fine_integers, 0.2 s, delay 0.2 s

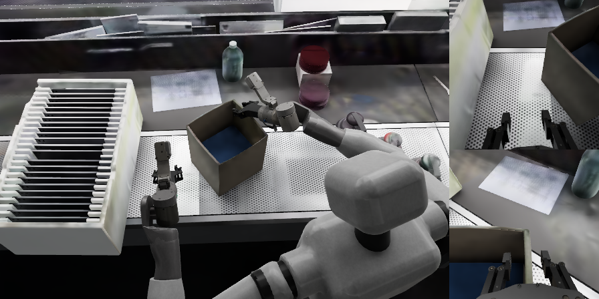R 660 31 221, 77 30 -57, 33 -94 -5, 40. L 466 349 282, 78 -19 -59, -23 -97 0, 40. Camera -171 402 1333, 51 -19 -84, -35 -94 0
65969,3127,22105,-25904,-4070,-13437,3968,46590,34875,28236,26951,-3154,13616,4016

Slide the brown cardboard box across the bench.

66060,3099,21848,-25912,-4081,-13511,0,46595,34878,28250,26955,-3137,13628,3978
